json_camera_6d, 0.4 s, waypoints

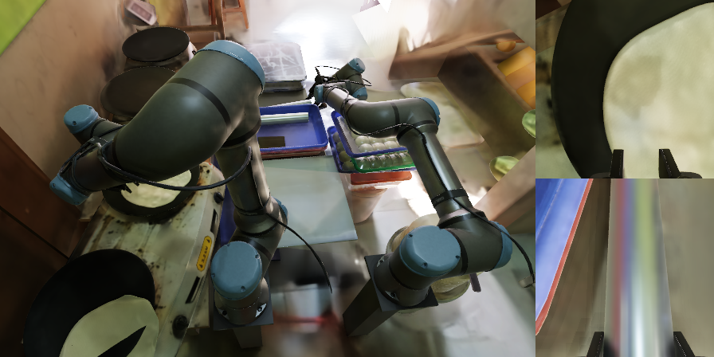R 203 -372 1522, -62 37 70, -23 -93 28, 48. L -447 25 993, 3 55 84, 56 -70 44, 28. Camera 1013, 0 -61 -80
{"right": {"position": [0.203, -0.372, 1.522], "rotation": [-0.751, -0.013, -0.661, -0.234, -0.930, 0.283], "gripper": 0.048}, "left": {"position": [-0.447, 0.025, 0.993], "rotation": [-0.828, -0.458, 0.324, 0.561, -0.702, 0.439], "gripper": 0.028}}

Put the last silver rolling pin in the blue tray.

{"right": {"position": [0.227, -0.381, 1.527], "rotation": [-0.761, -0.010, -0.648, -0.219, -0.937, 0.273], "gripper": 0.007}, "left": {"position": [-0.447, 0.024, 0.993], "rotation": [-0.827, -0.459, 0.323, 0.561, -0.701, 0.440], "gripper": 0.028}}
